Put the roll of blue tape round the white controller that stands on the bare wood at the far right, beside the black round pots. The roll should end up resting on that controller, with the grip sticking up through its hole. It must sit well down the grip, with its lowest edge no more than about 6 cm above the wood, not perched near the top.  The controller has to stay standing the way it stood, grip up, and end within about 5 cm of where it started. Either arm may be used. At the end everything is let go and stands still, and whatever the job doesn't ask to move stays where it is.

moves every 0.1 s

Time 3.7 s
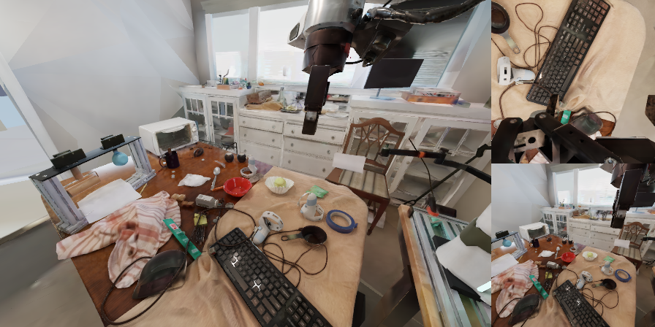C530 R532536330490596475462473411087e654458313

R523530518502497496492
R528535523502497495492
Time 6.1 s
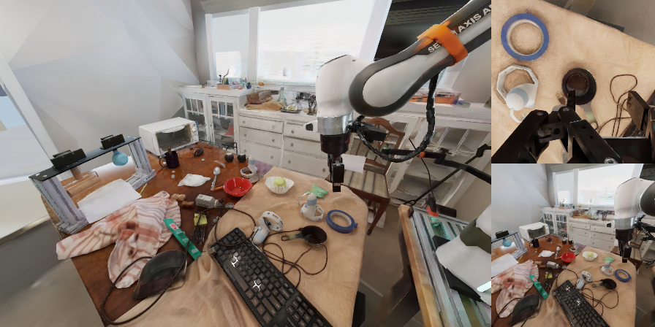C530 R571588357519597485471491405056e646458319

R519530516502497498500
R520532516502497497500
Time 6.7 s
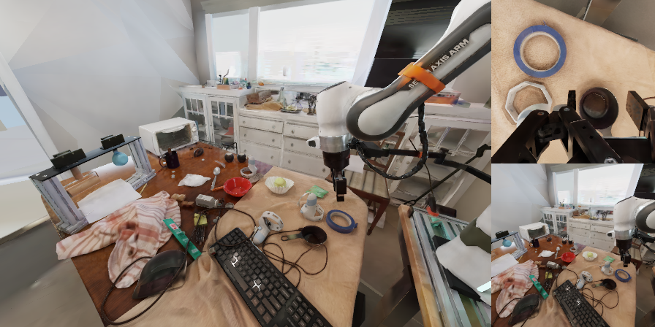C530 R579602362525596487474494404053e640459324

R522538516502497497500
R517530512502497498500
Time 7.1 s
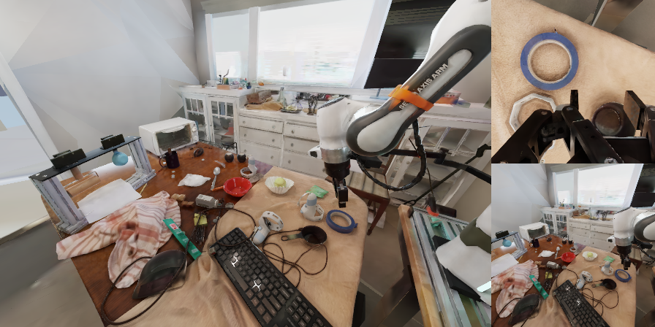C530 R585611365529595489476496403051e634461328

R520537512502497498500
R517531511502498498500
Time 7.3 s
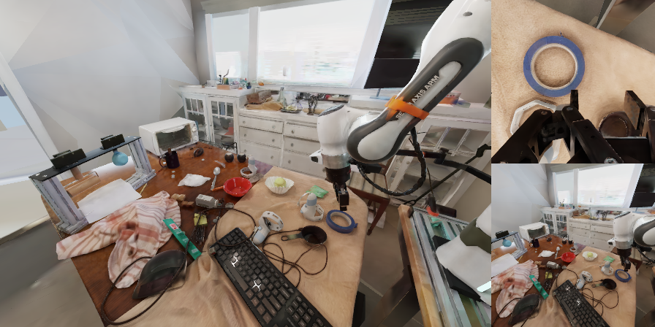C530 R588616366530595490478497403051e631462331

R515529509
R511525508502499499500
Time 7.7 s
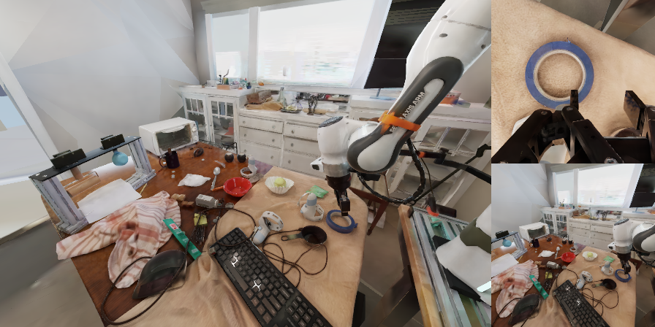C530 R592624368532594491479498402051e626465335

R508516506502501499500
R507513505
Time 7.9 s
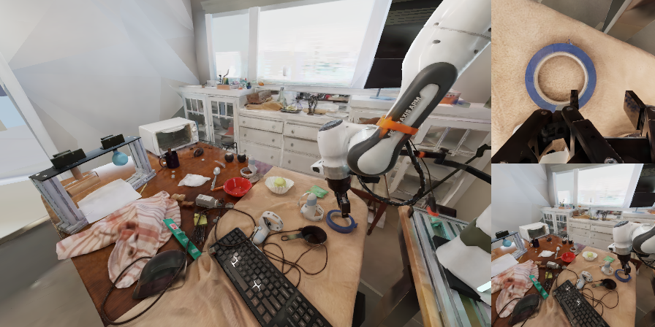C530 R593626368533594491479498402051e624466336

R506511505
R505510506
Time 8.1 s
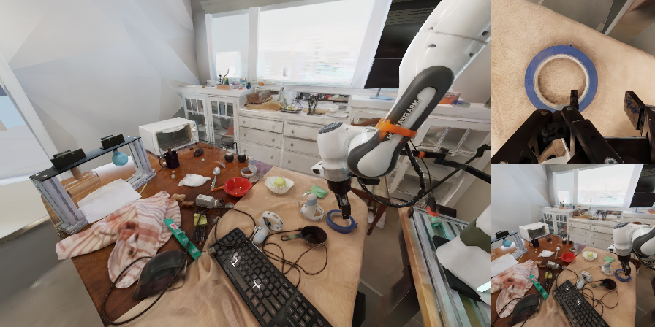C530 R594628368534594491479498402051e623467337

R504510506502500500500
R505510506
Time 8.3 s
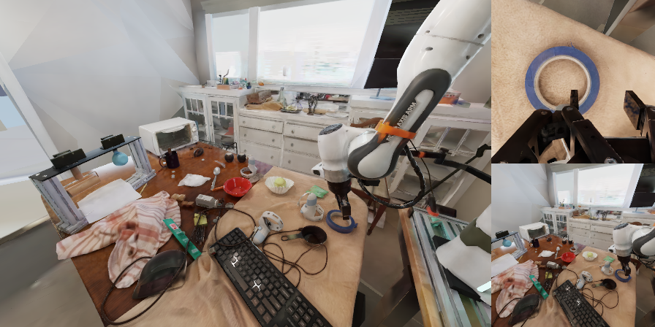C530 R594629368534594491480498402051e622467338

R503508505
R502505505
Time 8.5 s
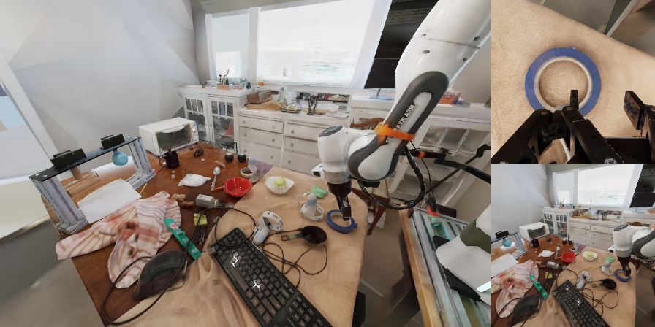C530 R595630368534594491480498402051e622468338

R501503505
R500501505
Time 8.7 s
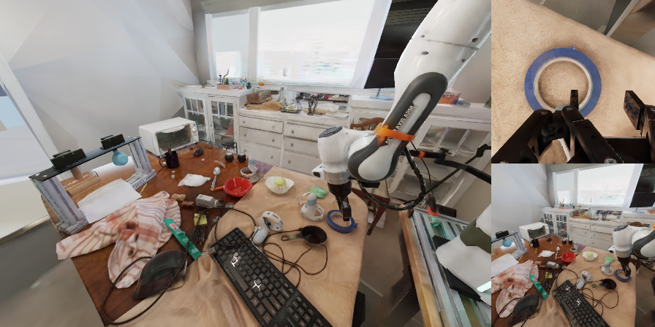C530 R595630368534594491480498402051e621468339

R500501505
R499500505
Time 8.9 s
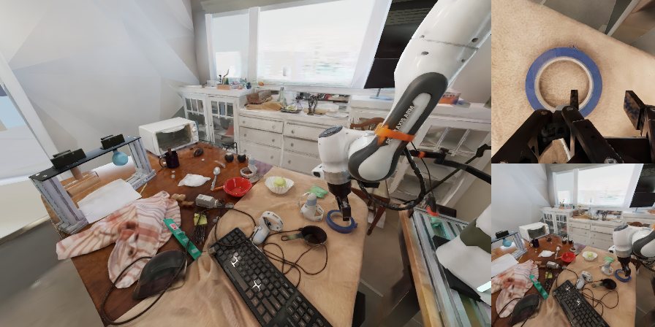C530 R595630369534594492480499402051e621468339

R500500504
R500500502
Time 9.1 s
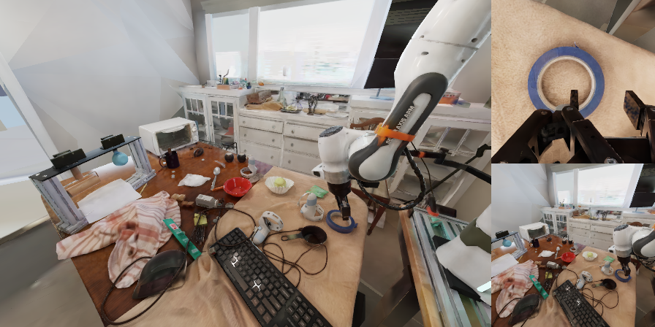C530 R595630369534594492480499402051e621468339

hold
hold
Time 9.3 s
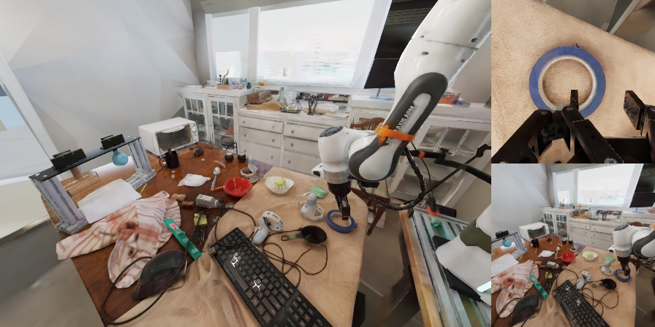C530 R595630370534594493479500402051e622468339

hold
hold
R502515496
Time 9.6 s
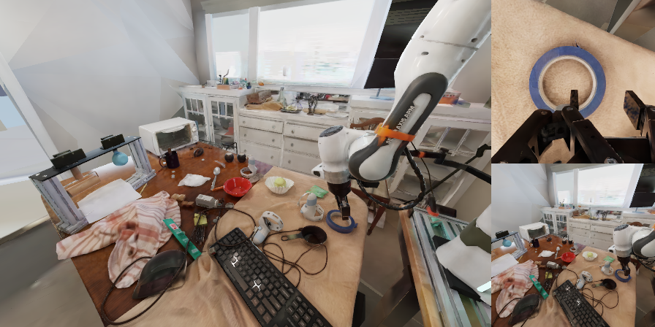C530 R595631370533594493479500402051e621468339

R503527493
R503531492
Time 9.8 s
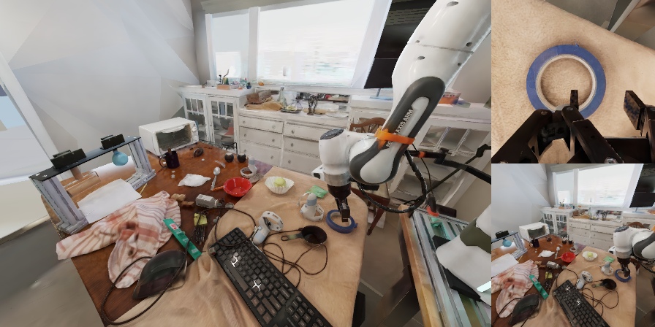C530 R595634369533594493479500402051e619470340

R505533493
R505529495
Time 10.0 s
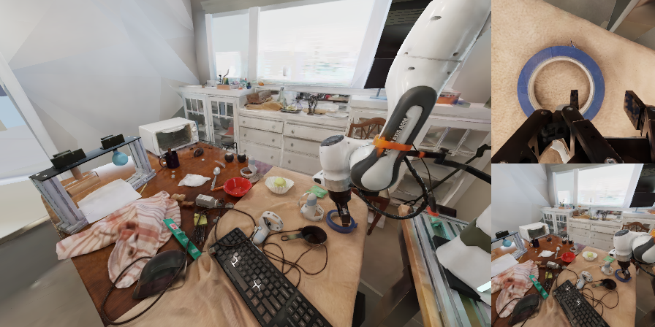C530 R596639367533594492479499402051e616472343

R504525497
R503521499
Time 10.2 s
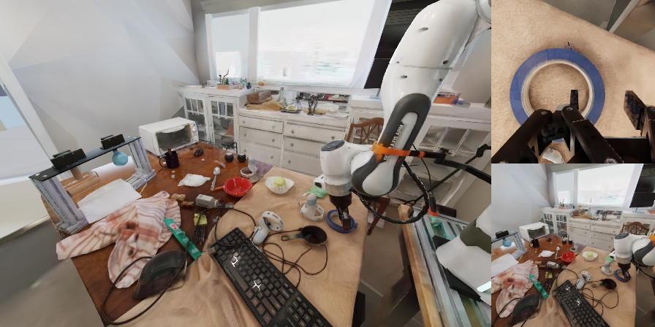C530 R597642367533594492479499402051e613474344

R501514501
R500511502501500499487
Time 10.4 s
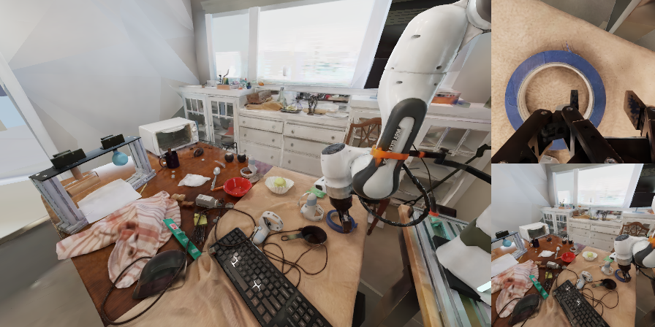C530 R598644366533594492479499402051e612476345

R499510503501500499487
R499510502501500499489
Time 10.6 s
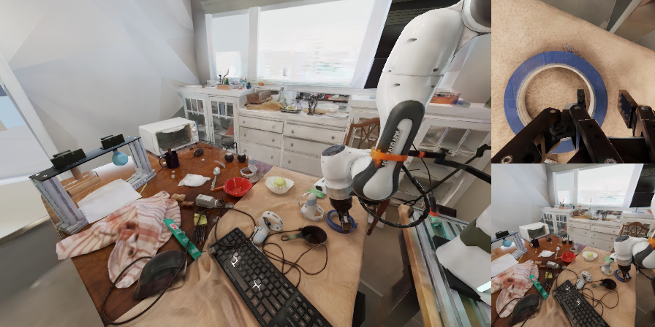C530 R599646366533594492479499402038e611477346

R499510502
R500511502
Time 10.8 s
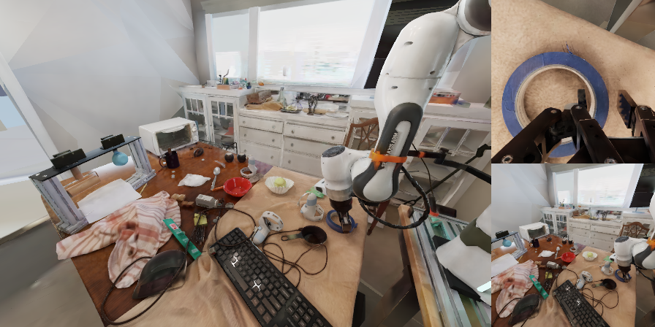C530 R599647366533594492478499402037e610478347

R500510502
R499507502
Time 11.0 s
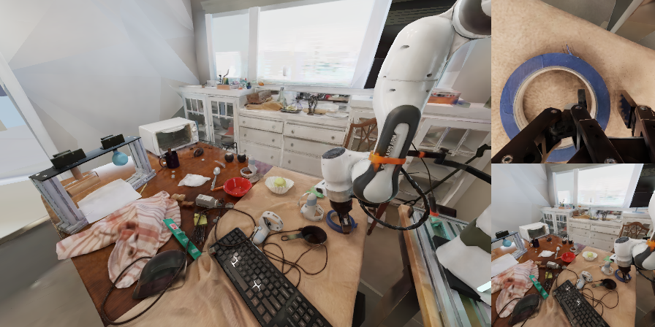C530 R599648366533594492478499402037e609479348

R498505502
R497503502
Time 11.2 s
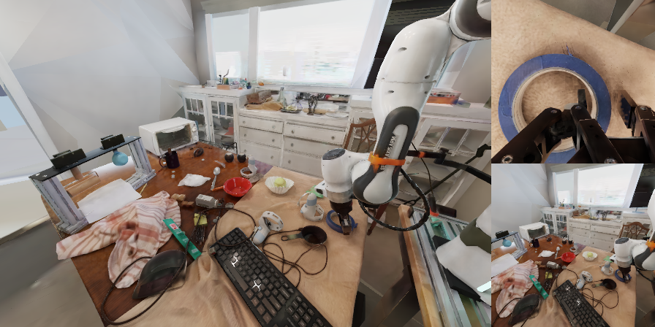C530 R600649366533594492478499402037e609479348

R496501502
R496501502
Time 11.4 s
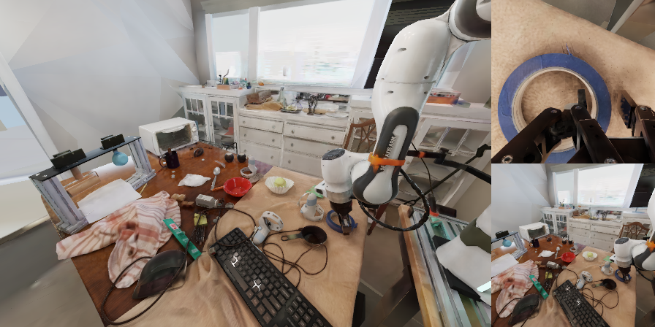C530 R599649366533594492478499402037e608479348

R497501502
R498501502
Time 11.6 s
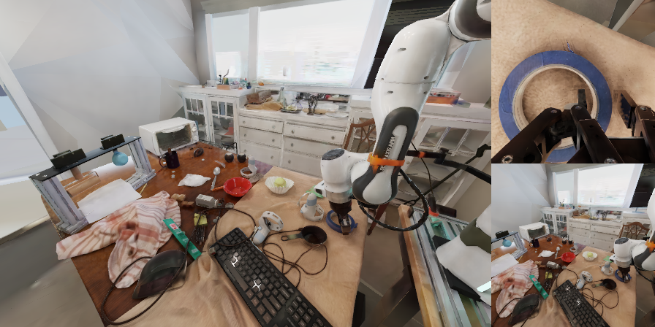C530 R599649366533594492479500402037e608479348

hold
hold
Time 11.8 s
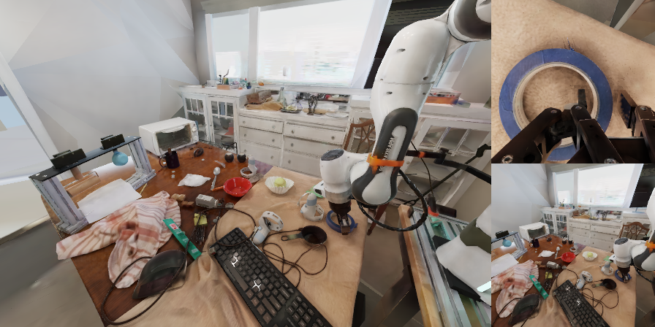C530 R599649367533594493479500402037e607480347

hold
hold
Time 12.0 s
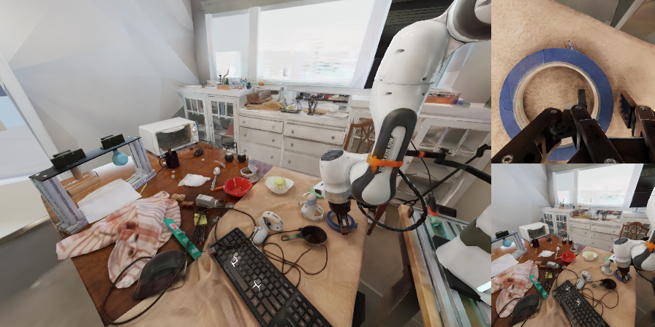C530 R599649367533594493479500402037e607480347

hold
hold
R500499499500500500462
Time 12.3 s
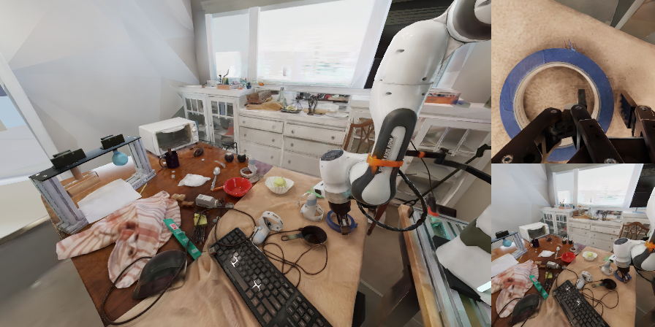C530 R599649367533594493479500402035e607480347

R500499499500500500462
R500499499500500500465
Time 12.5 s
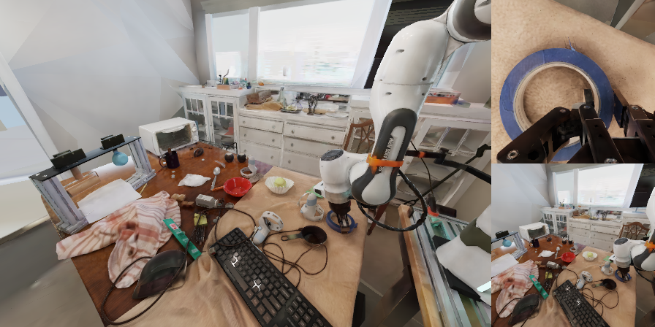C530 R599649367533594493479500402021e607480347

R500499499500500500475
R500499499500500500482
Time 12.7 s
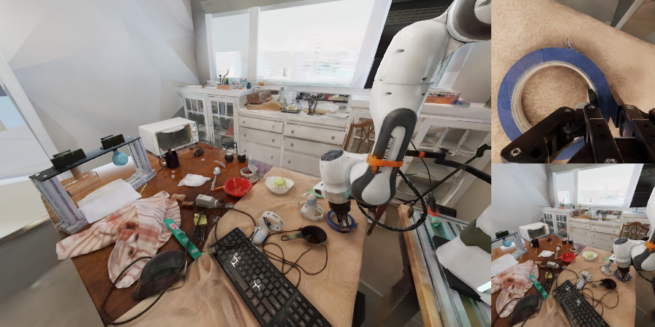C530 R599649367533594493479500402017e607480347

R500499499500500500482
R500499499500500500482
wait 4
R504495498
R507490497
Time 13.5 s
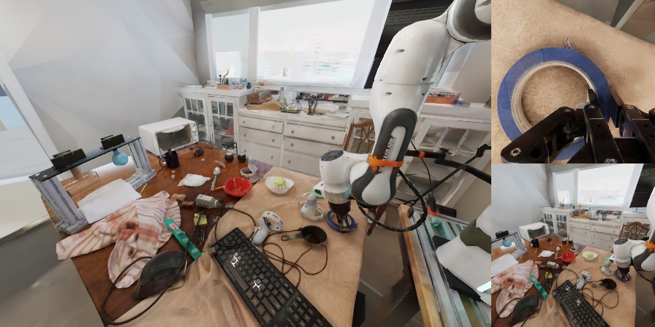C530 R599649367534594493479500402017e607480347

R517487493
R526483490
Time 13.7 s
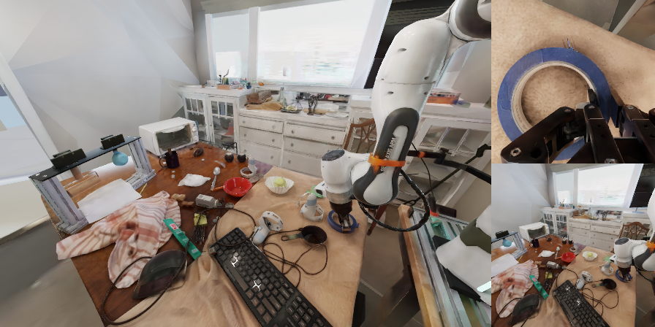C530 R601649366534594493479500402017e608479347

R520463500500498500490
R509445511501497501490
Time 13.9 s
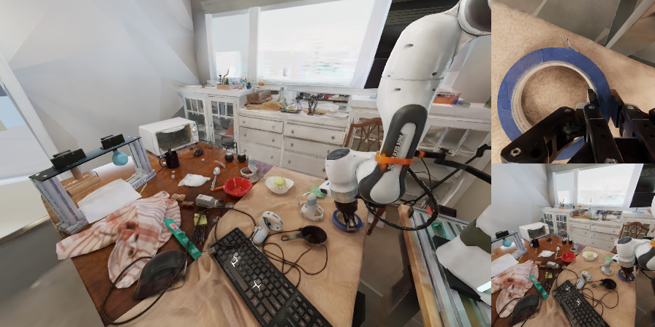C530 R604645366536593493479500402017e611476345

R496430523502495502490
R488421531502493503490
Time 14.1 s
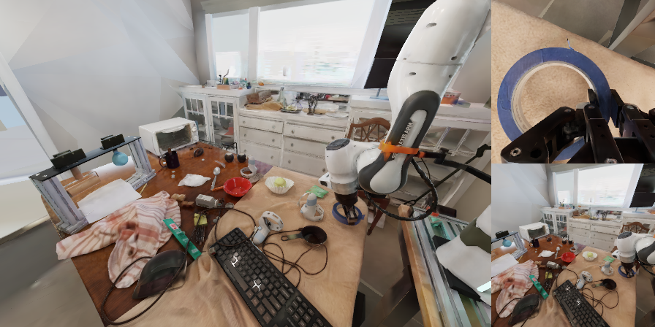C530 R603637369536593494481502402017e618471341

R482423537502491503490
R478428542502489502490
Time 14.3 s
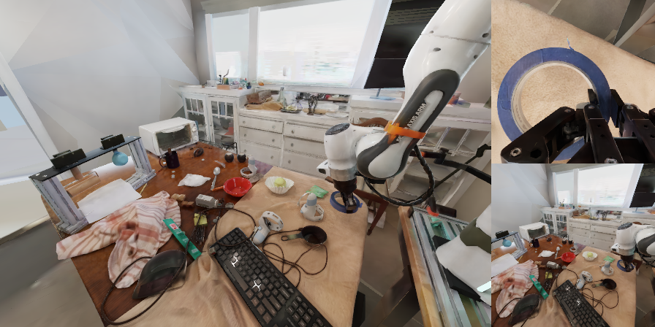C530 R600625374535594497484503401017e626465336

R475444543502489502490
R475459542502489501490
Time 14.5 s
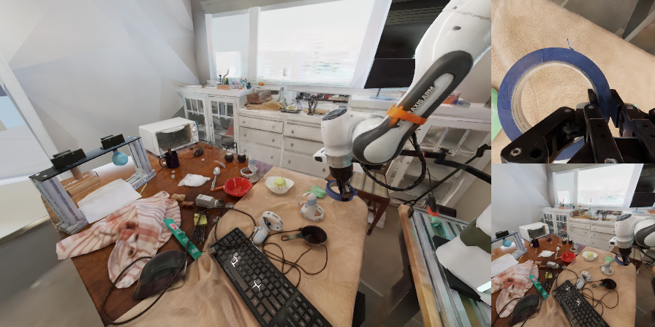C530 R597618379534594500488504401017e631463334

R476470540502489500490
R483482531501491499490
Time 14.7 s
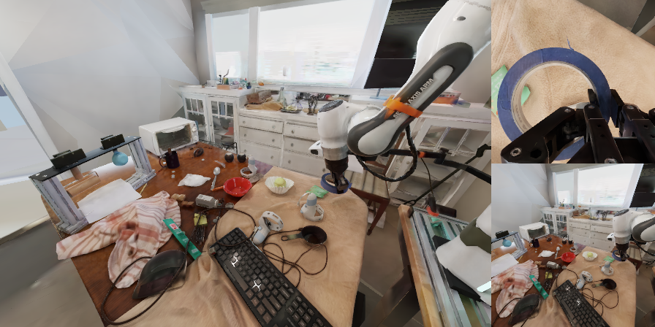C530 R593613384534594503493506400017e632462333

R480486532501491499490
R476488534501490499490
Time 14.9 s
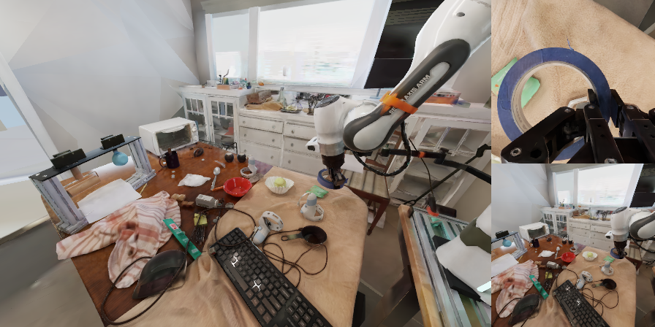C530 R590609389533594505497507400017e632463333

R471489539502489499490
R475493533501491499490
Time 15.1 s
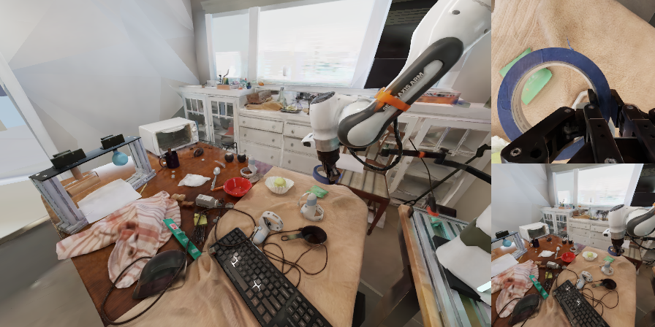C530 R586607394533594508501508400017e631463334

R473497533501490498490
R470499535501489498490
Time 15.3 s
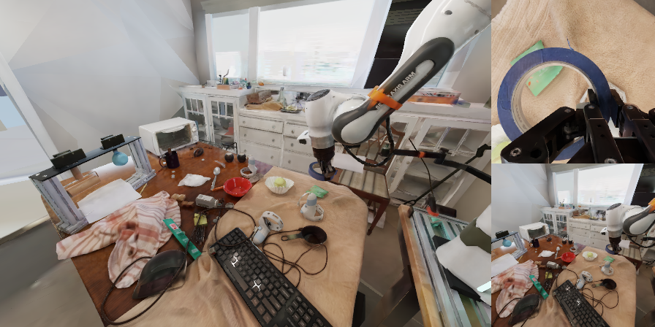C530 R583606398533594510505509401017e629464335

R466499539502488498490
R471500532501490498490
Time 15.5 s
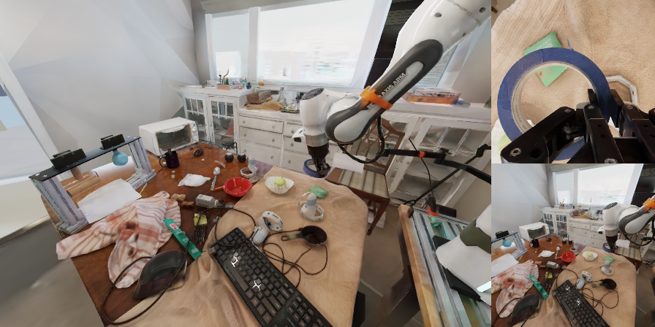C530 R578605403532594513509511401017e626465336

R470502533502490498490
R468504535502489498490
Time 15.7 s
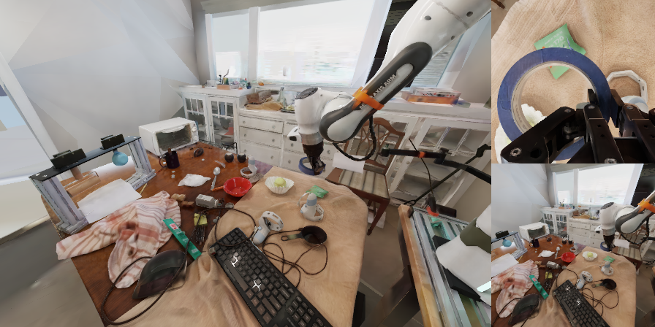C530 R574605407532593516513512402017e624467338

R465504539502488498490
R470505532501490499490
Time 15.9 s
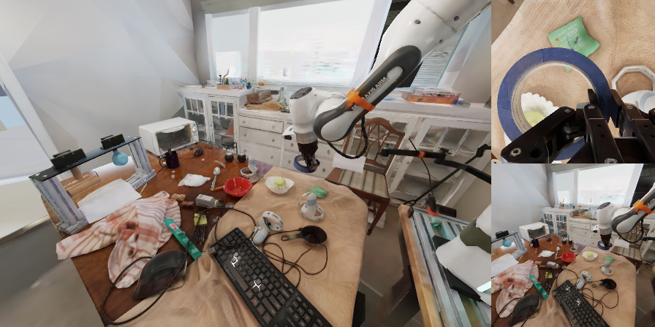C530 R570605411531593519518514403017e621468339

R469507533501490499490
R467508535502489498490
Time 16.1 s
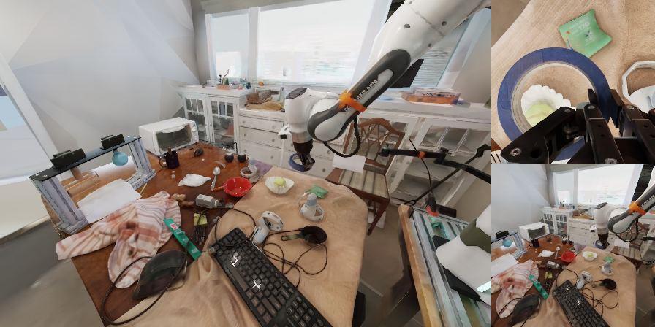C530 R566605415531593521522514403017e618470341

R463508539502488498490
R469508533502490499490
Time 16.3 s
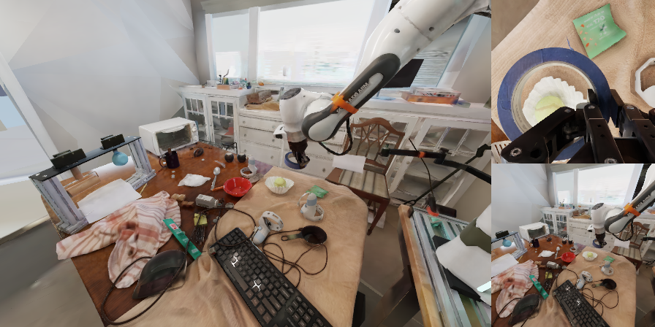C530 R562605420530592524526516405017e615473343

R468509534501489499490
R467509536502489499490
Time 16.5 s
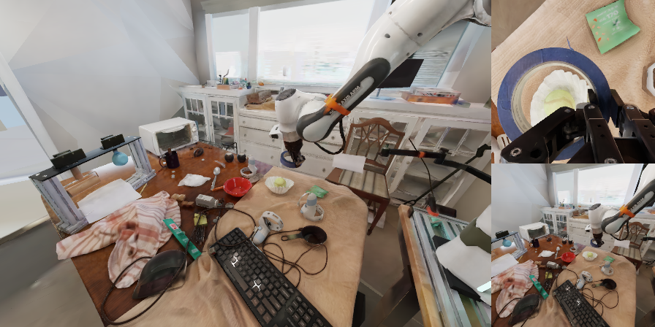C530 R558605424530592526530517406017e612475345

R463509539502488499490
R469509533501490499490
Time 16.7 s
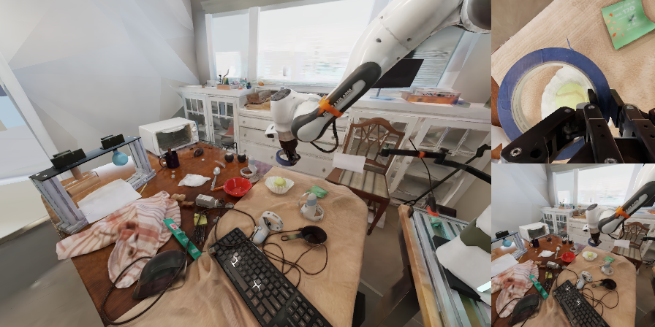C530 R553606428529591529534518408017e610477346

R467510535501489499490
R466510537502489499490
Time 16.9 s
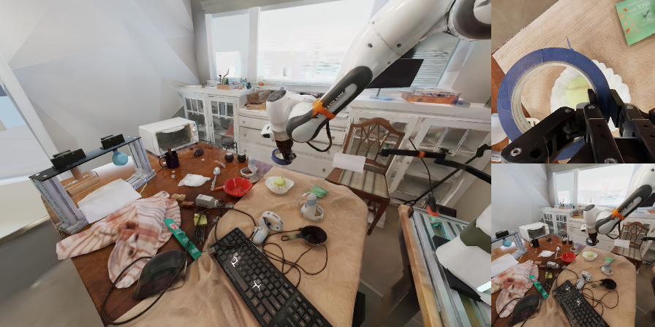C530 R549606432528591531538519410017e607480348

R463510541502488500490
R470510535501490500490
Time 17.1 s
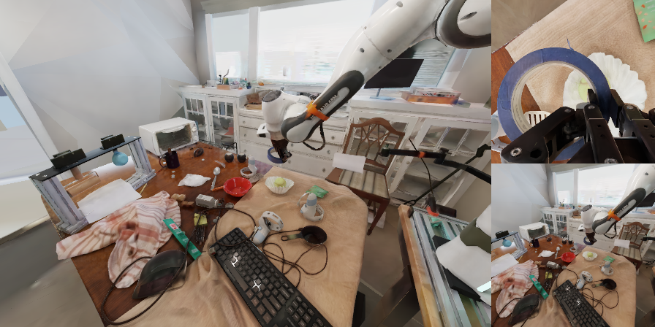C530 R545606436526590534543520412017e605483349

R469511536501489500490
R467511538502489500490
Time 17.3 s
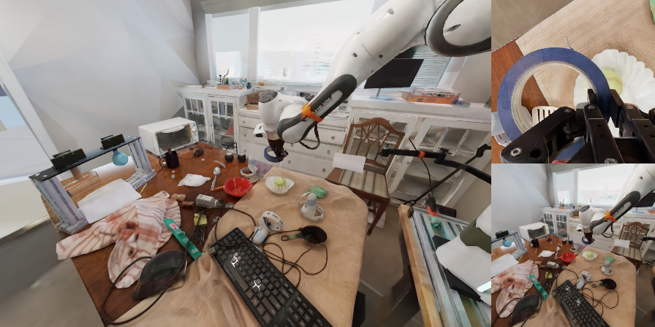C530 R541607440525590536546521414017e602486351

R462511542502488500490
R468511535501490500490
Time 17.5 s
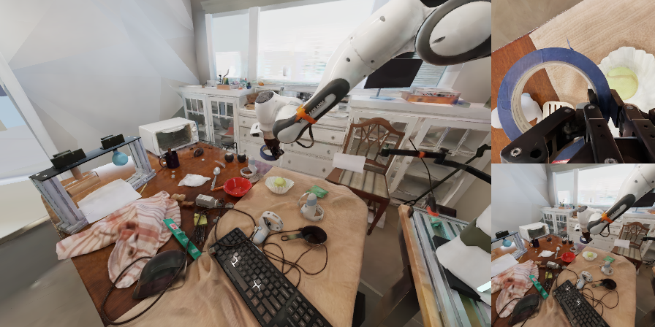C530 R536607445524589538550523417017e600490353

R467512537501489500490
R466513539501489500490
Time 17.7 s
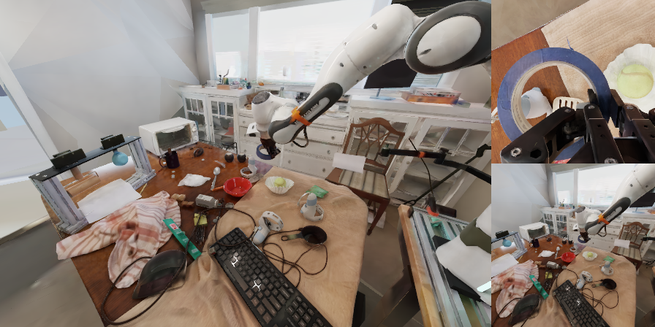C530 R532607449522589540554523419017e598493355

R464512541502488500490
R470511536501490500490
